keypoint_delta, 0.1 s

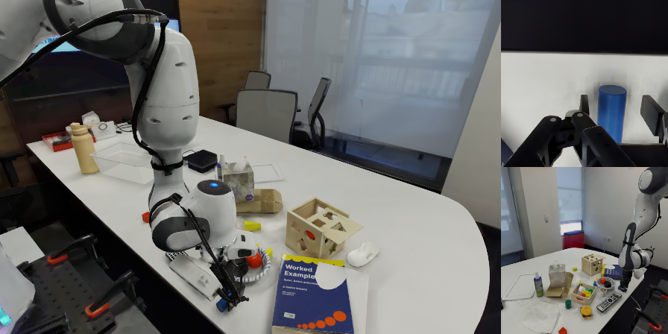R -78 630 509, 0 100 0, -77 0 64, 55. Camera 659, 0 43 90, 100 1 0

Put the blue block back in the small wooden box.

R503507501497500502503500496
